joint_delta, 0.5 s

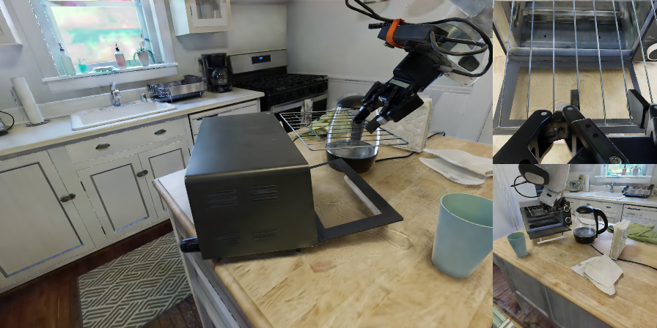R joints -12 1 -7 -131 58 129 65, 566 -59 206, 40 55 -74, 83 -56 3, 53. Camera 311 465 389, 72 -52 -45, -62 -78 -8

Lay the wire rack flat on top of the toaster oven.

R495451494510435450585460
